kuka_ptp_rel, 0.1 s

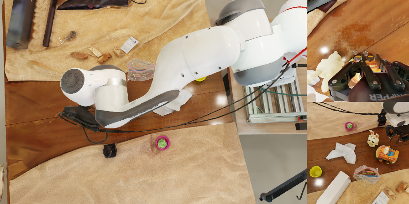R joints 25 51 -18 -72 15 120 123, 735 156 78, 0 0 -100, 88 -47 0, 33. Camera 525 344 974, -1 -21 -98, -100 5 0

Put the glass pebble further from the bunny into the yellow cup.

PTP_REL {A1 0.06, A2 0.21, A3 0.13, A4 -0.55, A5 0.01, A6 1.12, A7 -0.01}
GRIP(33.0)
